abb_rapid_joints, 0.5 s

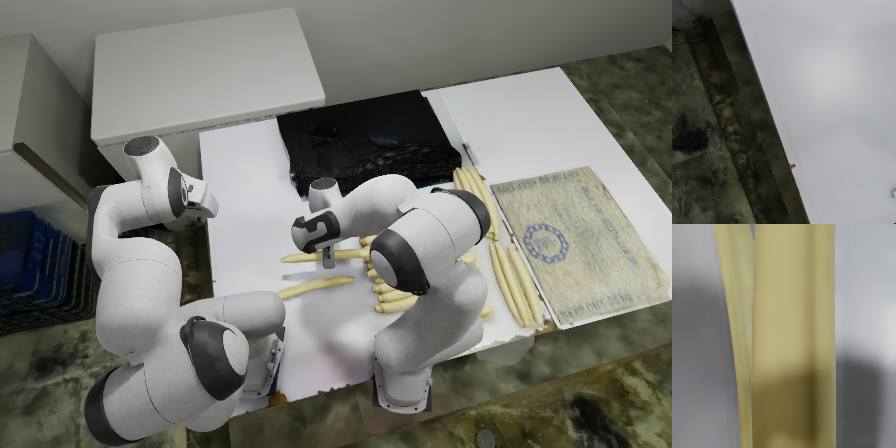R joints 23 8 16 -147 9 137 -24, 283 30 119, -32 -7 -95, 93 18 -33, 22. L joints 15 -42 17 -157 15 114 68, 263 415 337, -4 3 -100, -2 -100 -3, 78. Camera -174 -14 1209, 46 2 -89, 8 -100 2
T_ROB_R: MoveAbsJ [23.2,7.6,16.4,-147.3,9.2,137.4,-24.2], vmax, fine, tool0;
T_ROB_R: g_MoveTo 22.3;
T_ROB_L: MoveAbsJ [15.4,-42.3,17.2,-156.9,15.1,113.9,67.7], vmax, fine, tool0;
T_ROB_L: g_MoveTo 77.6;

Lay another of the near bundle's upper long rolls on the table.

T_ROB_R: MoveAbsJ [30.2,24.8,17.9,-138.8,1.6,146.6,-18.8], vmax, fine, tool0;
T_ROB_R: g_MoveTo 21.0;
